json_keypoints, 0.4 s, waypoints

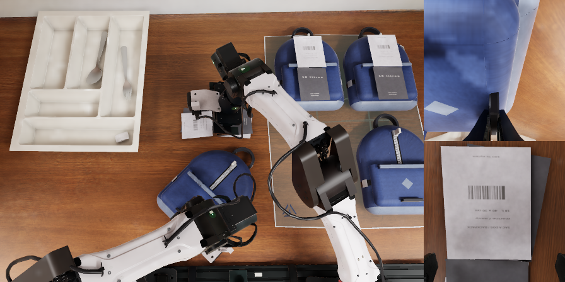R 421 77 35, -2 36 -93, 99 12 2, 92. L 151 137 88, 28 32 -91, -75 66 0, 6. Camera 59 55 896, 32 3 -95, 5 -100 -2
{"right": {"points": [423.8, 34.6, 146.9, 365.7, 70.5, 33.5, 476.6, 83.9, 36.1]}, "left": {"points": [117.9, 98.4, 196.8, 141.6, 145.3, 88.1, 161.1, 128.3, 88.1]}}

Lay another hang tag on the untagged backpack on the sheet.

{"right": {"points": [419.9, 33.2, 134.0, 359.6, 66.3, 20.7, 471.2, 79.5, 20.9]}, "left": {"points": [117.8, 98.7, 197.0, 143.0, 144.1, 88.4, 158.1, 131.0, 88.3]}}
